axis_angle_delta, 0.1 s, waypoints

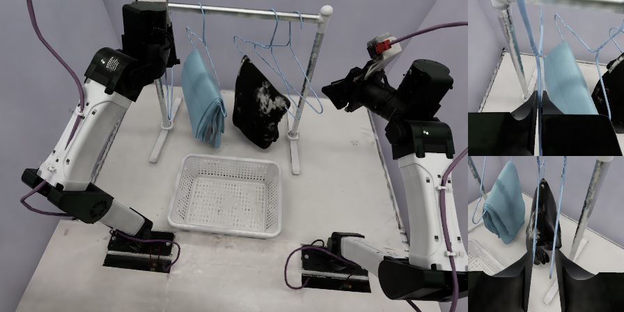R 311 -195 434, 78 62 -13, 62 -78 1, 27. L 367 226 466, 95 18 -24, 18 -98 -1, 4. Camera -191 10 846, 55 3 -83, 9 -100 2

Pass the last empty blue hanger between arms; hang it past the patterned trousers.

right position: -2.9 -0.5 0.9; rotation: 0.12 0.16 0.98 4.9; gripper: 3.4
left position: -7.4 -0.4 0.8; rotation: 0.01 0.68 0.73 3.2; gripper: 0.0
